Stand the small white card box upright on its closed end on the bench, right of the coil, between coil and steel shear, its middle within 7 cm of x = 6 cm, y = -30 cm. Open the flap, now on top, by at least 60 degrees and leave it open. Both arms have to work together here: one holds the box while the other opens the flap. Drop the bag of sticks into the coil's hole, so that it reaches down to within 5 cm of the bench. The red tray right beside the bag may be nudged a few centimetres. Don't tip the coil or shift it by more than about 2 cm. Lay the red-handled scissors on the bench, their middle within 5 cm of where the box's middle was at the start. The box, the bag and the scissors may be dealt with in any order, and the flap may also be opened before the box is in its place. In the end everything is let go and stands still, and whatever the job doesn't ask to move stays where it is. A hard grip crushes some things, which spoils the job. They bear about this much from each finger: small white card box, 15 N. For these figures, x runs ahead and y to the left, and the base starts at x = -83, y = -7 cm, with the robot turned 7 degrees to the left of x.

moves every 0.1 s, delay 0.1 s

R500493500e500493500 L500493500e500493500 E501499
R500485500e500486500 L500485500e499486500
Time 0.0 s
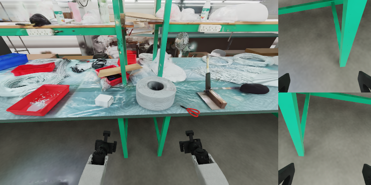C536 R586689360507561579599484504089e581657209 L445689360494561579599514496089e450657208 E500536

R500479500e500480500 L500479500e500480500
R500476500e500477500 L500476501e500477500
R500476500e500477500 L500476501e500477500
R500477500e500477500 L500475501e500477500
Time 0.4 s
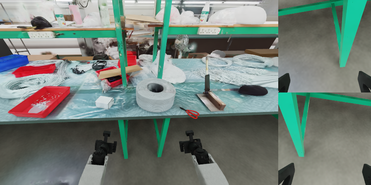C536 R587687361507561579599484504089e582655210 L446688361494561579599514497089e452655209 E500536

R500477500e500477500 L500475501e499477500
R500477500e500477500 L500475500e499477500
R500477500e500476500 L500475501e500476500
R500477500e500476500 L500476501e500476500
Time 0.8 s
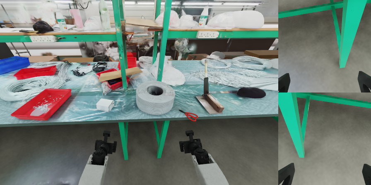C536 R581690361506561579599484504089e577658209 L440690360494561579599514497089e446658208 E500536

R500476500e500477500 L500475501e500477500
R501476500e500477500 L500475500e500477500
R500477500e500477500 L501475501e499477500
R499477500e500477500 L501475501e500476500
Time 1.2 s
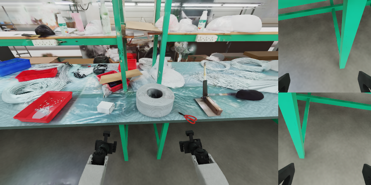C536 R586688361507561579599484503089e580656210 L445688361495561579599514496089e450656209 E500536

R500477500e500477500 L500476501e500477500
R501477500e500477500 L499475501e499477500
R500477500e500477500 L500475500e500477500
R499477500e500476500 L500475501e500476500
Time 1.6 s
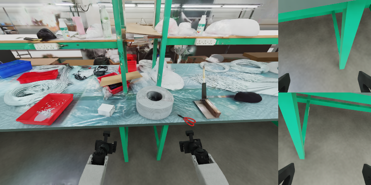C536 R588688363506561579599484504089e583656211 L447689361494561579599514497089e453656210 E500536

R500476500e500476500 L500475501e500476500
R501476500e500476500 L500475501e499476500
R500476500e500477500 L501475501e500477500
R499477500e500477500 L500475501e500477500
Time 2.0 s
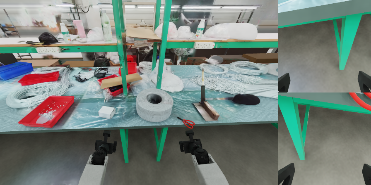C536 R587688359507561579599484504089e581656207 L446688359494561579599514496089e451656207 E500536

R500477500e500477500 L500475501e499477500
R500477500e500477500 L500475501e499477500
R500477500e500477500 L500475500e500477500
R500477500e500477500 L500476500e500477500
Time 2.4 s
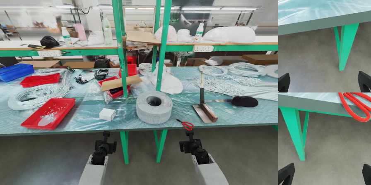C536 R584687362507561579599484504089e579655211 L443687362494561579599514497089e449655210 E500536

R500477500e500476500 L500476501e500476500
R500476500e500476500 L500476501e500476500
R500476500e500477500 L500475501e500476500
R500477500e500477500 L500475500e499477500
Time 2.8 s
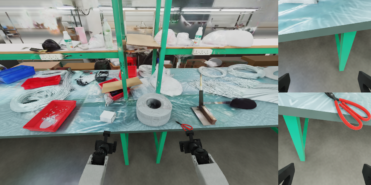C536 R586686360507561579599484504089e580654209 L445687360494561579599514496089e450654208 E500536

R500477500e500477500 L501475500e500477500
R500477500e500477500 L500475501e500477500
R500477500e500477500 L500476501e500477500
R500477500e500477500 L500476501e499477500
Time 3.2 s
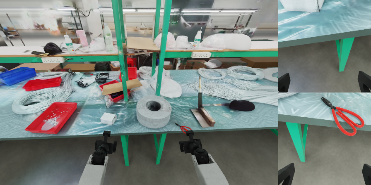C535 R587689359507561579599484503089e581657207 L446689359495561579599514496089e450657207 E500536

R500476500e500477500 L500476500e499476500
R500477500e499476500 L500475501e500476500
R500477500e499476500 L500475501e500476501
R499477500e500477500 L500475501e500477500
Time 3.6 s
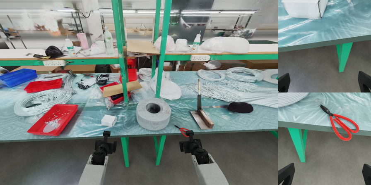C536 R587689362507561579599484504089e582657210 L446690361494561579599514497089e451657209 E500536

R500477500e500477500 L500475501e499477500
R500477500e500477500 L501475501e500477500
R500476500e500477500 L500475501e500477500
R500476500e500477500 L500475500e500477500
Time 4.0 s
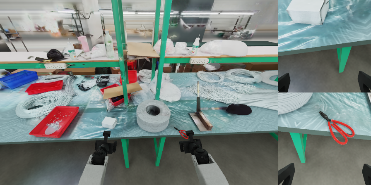C536 R584688363507561579599484504089e579656211 L443689362494561579599514497089e448656210 E500536

R500477500e500477500 L500475500e499476500
R500480500e500479500 L500479501e499479500
R500487500e500486500 L500486501e500486500
R500493500e500493500 L500492501e500493500
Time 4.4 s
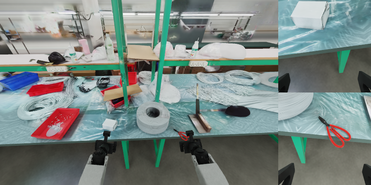C536 R586691360507561579599484504089e581659208 L445691359494561579599514497089e451659207 E500536

R500497500e500497500 L500495501e500497500
R500498500e500498500 L500497500e500498500
Re500499500 L500497500e499499500
R500498500 L500497501
L500497501
L500497500
L500498500
hold
L500498500
L500498500
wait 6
R499496495500499500500 L493498494499502500500
R498493490500497501500 L486497488498504500500
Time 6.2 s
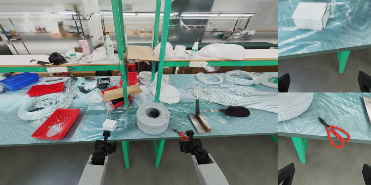C536 R586691360507561579599484504089e582659208 L446692359495561579599513496089e450659207 E500536

R496489481499495502500 L469497474496509501500
R497488474499493502500 L453498464493512502500
R496485466499491502500 L442497454492515503500e422475466
R496482461499489502500 L436496449491517503500e415465463
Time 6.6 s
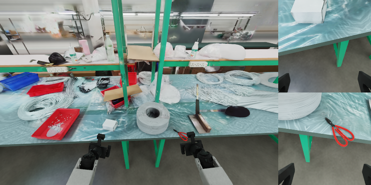C536 R584686353498561579599487512089e586658202 L436691351505565576598512484089e437656201 E500536

R497481457498489503500 L435495444490519503500e411456462
R497480457498489503500 L431495439489522503500e407446461
R496480457498489502500 L424493435489523503500e405436462
R493480457498488502500 L422492433488525503500e408429464
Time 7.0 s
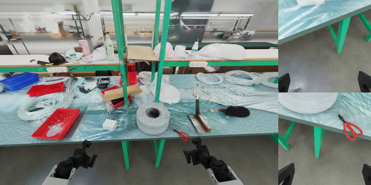C536 R581679338483562577596492527089e597654189 L420691337516571568594511467089e415647191 E500536

R497489473499493501500 L437493444490520502500e427439472
R498488473499493501500 L433492441489522502500e429434475
R494484467499491503500 L428493437488523503500e433430477
R491480461499488504500 L425494435488523503500e439429480
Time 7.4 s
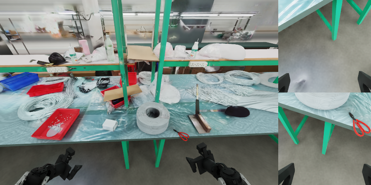C536 R579673326472562573592496538089e605649179 L403689322528577558585508448089e395632183 E500536

R496484463499490502500e530474473 L425495435488523503500e447432484
R496487472499492502500 L437496443489520503500e460445489
R497489478499494501500 L449497454491515502500e473459493
R498493486499496500500 L469499473494508502500
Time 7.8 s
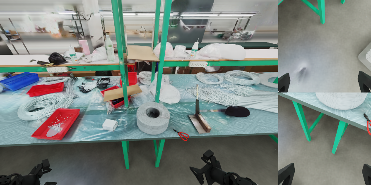C536 R577667314461562568587500550089e615641170 L380687302539583540570502428089e380614178 E500536

R497494490 L487501488497504501500
R498496495 L499501494
R499497498 L499499498e503502499
R500498499 Le503503498
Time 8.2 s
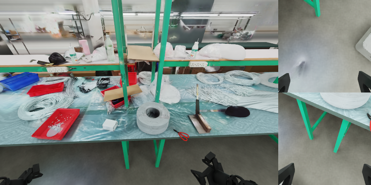C536 R577666311460562567586500552089e616639167 L374687298540585535566500424089e377609178 E500536

R500498499
R500498499
R499497500 L500498501
R499498500
R500498500 L500498500
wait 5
E558594
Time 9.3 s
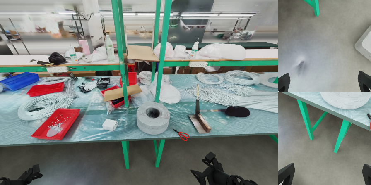C536 R577666311459562567585500552089e617639167 L374687297540585534565500424089e377610177 E501538

E558594
E531553
E501508
hold
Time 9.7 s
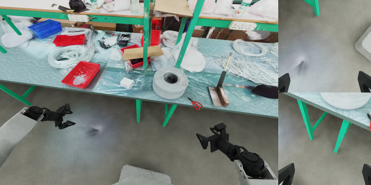C554 R592658297475562574595500532089e600631148 L391679326546585525548500412089e369602209 E512554

B505499498
B510498496
B515497495
B518497495
L500498501 B519496495
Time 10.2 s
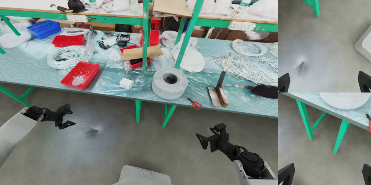C554 R590658299474562574594500533089e599631151 L389679328546585525548500412089e367602211 E512554

B520496495
R500498500 B520496495
B520496495
B520496495
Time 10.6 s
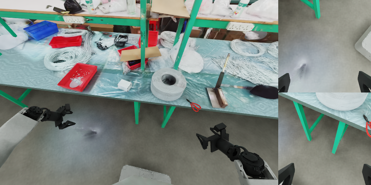C554 R593661294474562574594500533089e602634145 L392682322546585525548500412089e370605204 E512554

B519495495
B519495495
B519495495
B519496495
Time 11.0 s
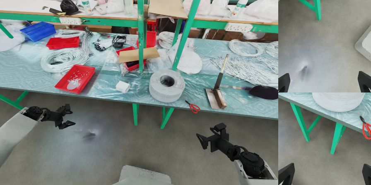C555 R589659297474562574594500533089e598632149 L389681326546585525548500412089e366603209 E512554

B519496495
B520496495
B520496495
B520495495
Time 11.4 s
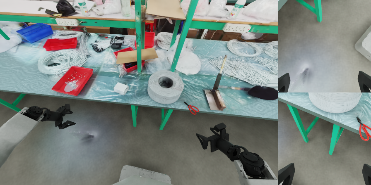C556 R595657294474562574594500533089e604630145 L394678323546585525548500412089e372601205 E512554

B520495495
B519495495
B519496495
B519496495
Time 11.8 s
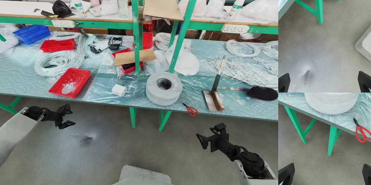C554 R596660297474562574594500533089e606634148 L396682325546585525548500413089e374604207 E512554

B519496495
B520496495
B520496495
B520496495
